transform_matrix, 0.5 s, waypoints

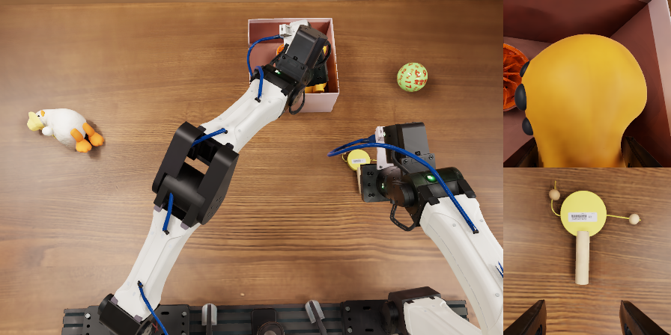R 261 -221 103, 34 1 -94, 3 -100 0, 47. L 544 -117 66, 62 -36 -69, -7 -91 41, 50. Camera 39 30 893, 30 -1 -95, -3 -100 0
right matrix: 0.940 0.034 0.340 0.261 0.034 -0.999 0.008 -0.221 0.340 0.004 -0.940 0.103; gripper: 0.047
left matrix: 0.778 -0.070 0.624 0.544 0.209 -0.908 -0.363 -0.117 0.592 0.413 -0.692 0.066; gripper: 0.050

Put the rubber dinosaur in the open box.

right matrix: 0.940 0.033 0.339 0.261 0.033 -0.999 0.006 -0.221 0.339 0.006 -0.941 0.103; gripper: 0.046
left matrix: 0.777 -0.073 0.626 0.546 0.211 -0.905 -0.369 -0.117 0.593 0.419 -0.687 0.064; gripper: 0.015
